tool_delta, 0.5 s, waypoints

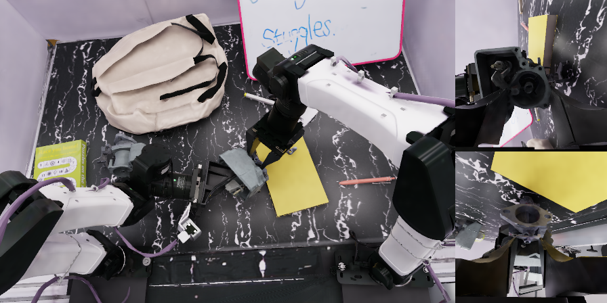R 26 604 219, -23 95 -21, 74 3 -67, 37. L -45 635 173, 96 27 -11, -28 95 -10, 62. Camera 717, -7 93 36, 100 8 0

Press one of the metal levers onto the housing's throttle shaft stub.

R499501497502500500463 L499502499499500499459
